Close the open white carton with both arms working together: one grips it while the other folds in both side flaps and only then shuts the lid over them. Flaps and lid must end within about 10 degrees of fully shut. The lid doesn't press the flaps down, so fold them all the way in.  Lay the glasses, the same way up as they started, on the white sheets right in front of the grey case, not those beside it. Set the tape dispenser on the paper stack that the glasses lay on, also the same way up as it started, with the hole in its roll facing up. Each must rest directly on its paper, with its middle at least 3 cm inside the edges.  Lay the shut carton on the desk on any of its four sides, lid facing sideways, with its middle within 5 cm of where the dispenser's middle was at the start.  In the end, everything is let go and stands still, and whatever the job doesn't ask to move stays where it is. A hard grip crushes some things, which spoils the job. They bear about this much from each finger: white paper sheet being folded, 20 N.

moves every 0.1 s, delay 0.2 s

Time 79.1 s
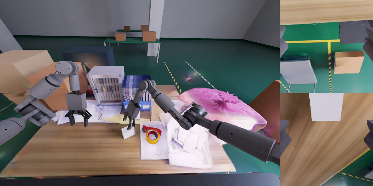C539 R478662352466592482547500411072e562602321 L410635333496591458600501492073e362591333 E500541

done
